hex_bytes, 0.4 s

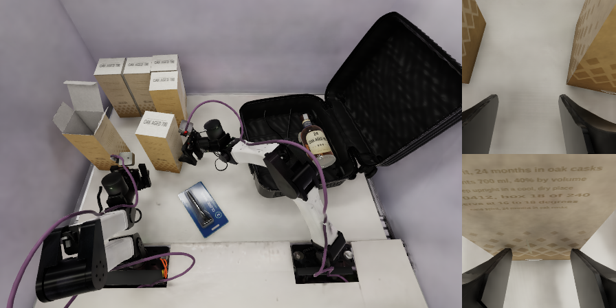R -179 772 480, -93 34 15, 16 2 99, 62. L -345 793 401, -8 35 93, 100 0 9, 62. Camera 852, 1 85 52, 100 -1 0

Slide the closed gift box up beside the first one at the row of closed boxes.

8B88449EF8838087CD591800800800800800800583
